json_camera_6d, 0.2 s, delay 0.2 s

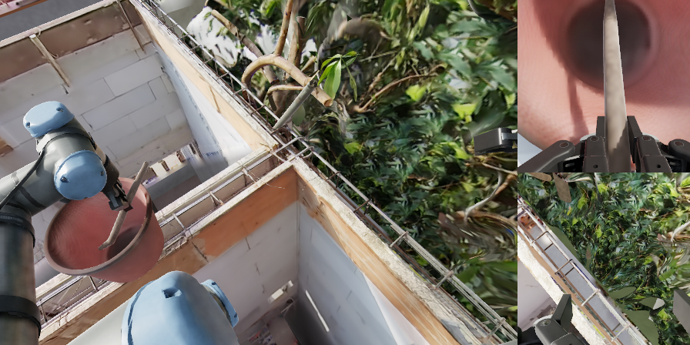R 437 -40 521, 15 12 98, 99 0 -15, 88. L -351 82 775, 10 59 80, -49 -67 56, 21. Camera 857, -10 -57 -82
{"right": {"position": [0.437, -0.040, 0.521], "rotation": [0.022, -0.992, 0.122, 0.989, 0.003, -0.149], "gripper": 0.088}, "left": {"position": [-0.351, 0.082, 0.775], "rotation": [-0.868, 0.443, -0.223, -0.487, -0.674, 0.555], "gripper": 0.021}}

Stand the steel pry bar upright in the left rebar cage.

{"right": {"position": [0.437, -0.040, 0.521], "rotation": [0.022, -0.992, 0.122, 0.989, 0.003, -0.149], "gripper": 0.088}, "left": {"position": [-0.308, -0.006, 0.698], "rotation": [-0.919, 0.393, -0.012, -0.319, -0.728, 0.607], "gripper": 0.000}}
